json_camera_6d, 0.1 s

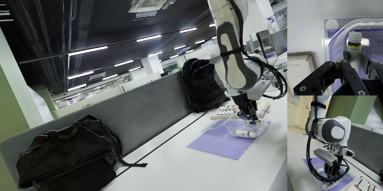R 537 122 691, 53 84 13, -75 54 -39, 22. Camera 377, -38 -93 -5
{"arm": {"position": [0.537, 0.122, 0.691], "rotation": [0.399, -0.107, -0.911, -0.747, 0.537, -0.390], "gripper": 0.022}}

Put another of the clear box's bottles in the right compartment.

{"arm": {"position": [0.535, 0.123, 0.689], "rotation": [0.398, -0.108, -0.911, -0.747, 0.539, -0.390], "gripper": 0.036}}
